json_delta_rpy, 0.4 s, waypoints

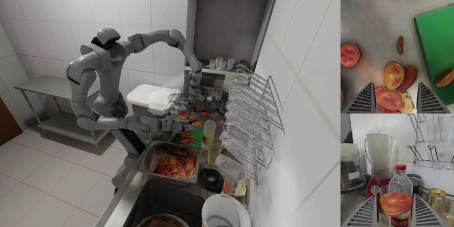R 525 51 212, 82 55 -18, 56 -83 1, 68. L 425 381 75, 0 0 -100, -27 -96 0, 87. Camera 656 -802 878, -28 77 -56, 94 34 0

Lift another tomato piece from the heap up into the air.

{"right": {"position": {"x": 2.3, "y": -6.0, "z": -0.9}, "rotation": {"roll": 0.0, "pitch": 0.6, "yaw": -0.3}, "grip": 0.52}, "left": {"position": {"x": 1.8, "y": 0.6, "z": -5.3}, "rotation": {"roll": 0.1, "pitch": 0.0, "yaw": 0.3}, "grip": 0.74}}
